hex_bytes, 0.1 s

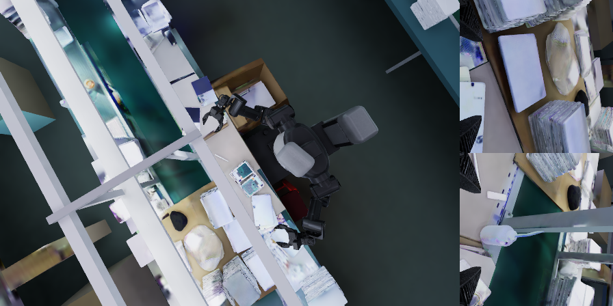R -155 1299 253, -49 56 -67, -80 0 59, 92. L 312 1310 -499, -80 59 -13, -15 2 99, 92. Camera 1529, 0 100 6, 100 0 0

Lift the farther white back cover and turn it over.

7E483B83F7A67D98420FE7FD87E8317C27D28550E3
